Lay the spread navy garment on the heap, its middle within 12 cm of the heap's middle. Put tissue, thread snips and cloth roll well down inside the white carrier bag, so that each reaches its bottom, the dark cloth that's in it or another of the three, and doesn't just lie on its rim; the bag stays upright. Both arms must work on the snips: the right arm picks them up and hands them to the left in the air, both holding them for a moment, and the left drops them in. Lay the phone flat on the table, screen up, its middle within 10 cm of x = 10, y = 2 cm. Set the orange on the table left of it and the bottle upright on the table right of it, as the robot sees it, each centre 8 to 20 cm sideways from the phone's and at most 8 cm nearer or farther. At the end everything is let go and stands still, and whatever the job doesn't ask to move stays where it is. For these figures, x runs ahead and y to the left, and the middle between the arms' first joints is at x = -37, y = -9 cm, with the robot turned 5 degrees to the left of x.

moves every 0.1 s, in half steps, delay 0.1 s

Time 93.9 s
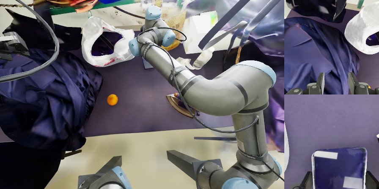C572 R515683385500600500599500516084 L411579306485591540594500535042

R499460494
R498464493
R498478496
R498486499
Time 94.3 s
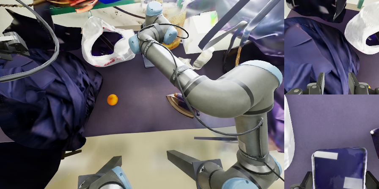C572 R515677384500600500599500516084 L411579306485591540594500535042

R500494500
R500494500
R500496500
hold
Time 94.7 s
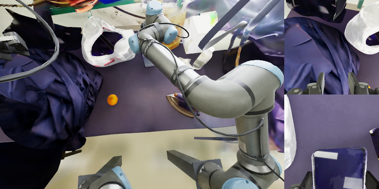C572 R515677384500600500599500516084 L411579306485591540594500535042

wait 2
R508496484496502499490
R526492441485504503490
R549484385472508508490
R562480347464512512490
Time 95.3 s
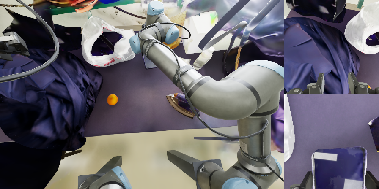C572 R519675374498600492599503514084 L411579306485591540594500535042

R562476347464514512490
R545482386474510507490
R523490444487506503490
R506498487
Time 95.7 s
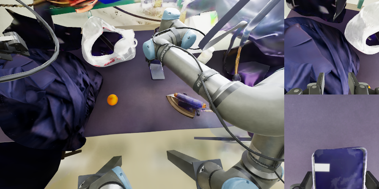C572 R528672353491597475599510506084 L411579306485591540594500535042

hold
hold
hold
R477506484501498498490
R423518436509498492490
